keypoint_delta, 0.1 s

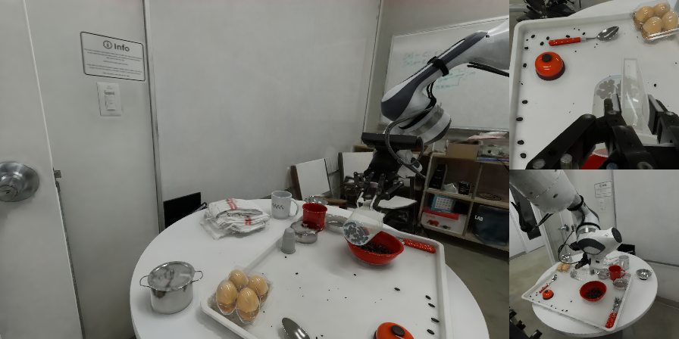R 301 237 606, -54 62 -57, -72 1 69, 25. Camera 437, 1 25 97, 100 -3 0

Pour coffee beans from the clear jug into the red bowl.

R480474445527548546560547510
